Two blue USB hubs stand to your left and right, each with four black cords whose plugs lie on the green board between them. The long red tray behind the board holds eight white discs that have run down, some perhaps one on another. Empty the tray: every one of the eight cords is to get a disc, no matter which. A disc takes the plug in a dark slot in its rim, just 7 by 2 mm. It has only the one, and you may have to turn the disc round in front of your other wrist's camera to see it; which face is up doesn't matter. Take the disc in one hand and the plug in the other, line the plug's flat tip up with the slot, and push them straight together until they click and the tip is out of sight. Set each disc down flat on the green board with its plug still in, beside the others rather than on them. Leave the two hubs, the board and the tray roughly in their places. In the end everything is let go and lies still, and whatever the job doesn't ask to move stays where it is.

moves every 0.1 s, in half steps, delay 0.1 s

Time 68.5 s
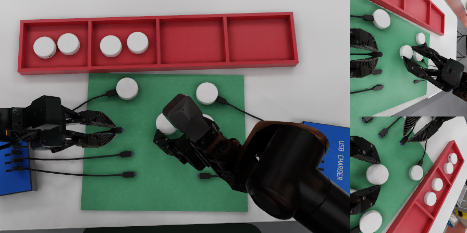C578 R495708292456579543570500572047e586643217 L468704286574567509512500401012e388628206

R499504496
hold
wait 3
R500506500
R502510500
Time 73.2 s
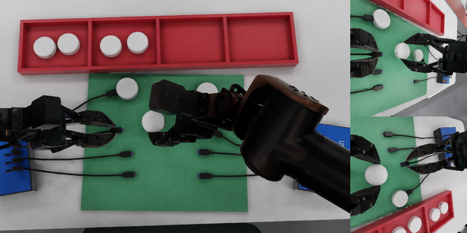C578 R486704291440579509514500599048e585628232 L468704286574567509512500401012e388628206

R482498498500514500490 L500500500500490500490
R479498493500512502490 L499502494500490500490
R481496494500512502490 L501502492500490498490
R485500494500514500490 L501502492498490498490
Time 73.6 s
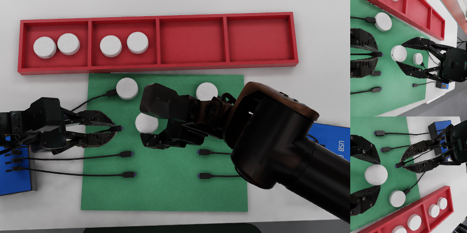C578 R483704291441579515523499597048e583631231 L468703287573567515519501402012e387627204

R481496494500514502490 L501504494498490500490
R483496494498512502490 L501502496
R488498498498510502490 L501502496
R490498499500506502490
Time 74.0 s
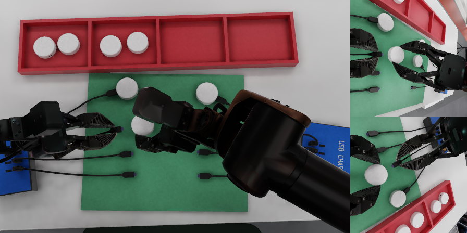C578 R480704290442579520532500595048e581634230 L468704286572567518524500403012e385627203

R496498499
hold
hold
hold
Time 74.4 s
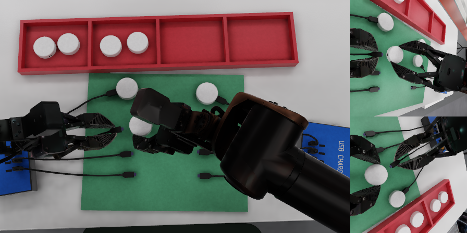C578 R480704290442579521534500594048e580635229 L468704286572567518524500403012e385627203

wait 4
L504498499
L508498499
L510496501500498500490
L512494500
L512496500
L510498501
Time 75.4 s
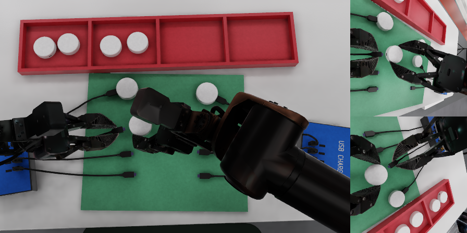C578 R480704290442579521534500594048e580635229 L469704286572567519525500403012e386627203

L510498503
L508498503
L508496503
L506498501
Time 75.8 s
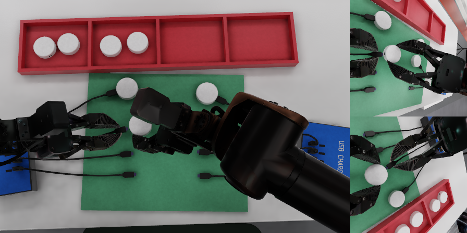C578 R480704290442579521534500594048e580635229 L470704286572567519526499403012e386628203

L512498502
L517498504
L514496502
R496498499 L516496502
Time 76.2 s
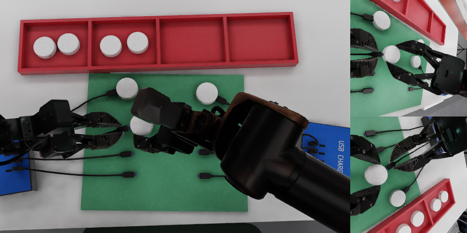C578 R480704290442579521534500594048e580635229 L471704287571567519526500403012e387628204

R496498499 L521498503
R496498497 L523496503
R494496497 L516496502
R494498497 L510496501
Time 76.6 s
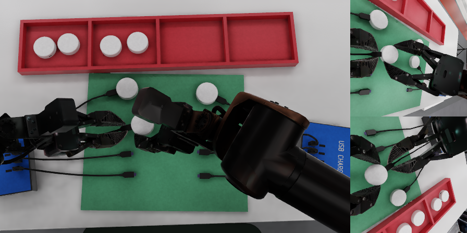C578 R481704291443579521534500594048e580635229 L473704287571568519526500403012e388629205

R494498497 L510496499
R494498497 L510496499
R494496497 L510496499
R494496497 L510496499
R494498497 L510496499
R494498497 L510496499
R494498497 L506496497502500498520
R494498497 L501496496502500498520
R496498497 L497498494500502498516
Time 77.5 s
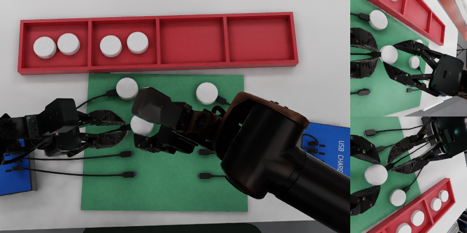C578 R479704290442579521534500594048e580635229 L474704287572567519526500403019e388629204

R508504503 L488500498500500500507
R508504503 L486488498
R506504503 L483478496
R493506507500496498490 L471466498500496502500
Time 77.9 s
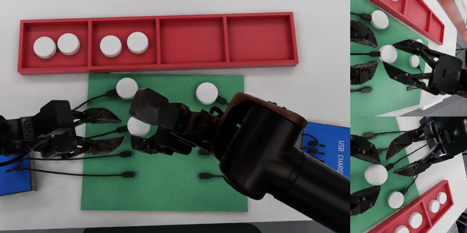C578 R479704290441578521534500594048e580635229 L472702286572567519526500403031e386628203

R479508511500490498490 L456462500501494504500
R462510517502484500490 L449476523501492504530
R458516520502478500490 L449492541499490504530
R473526512500480500490 L449502553499488506523
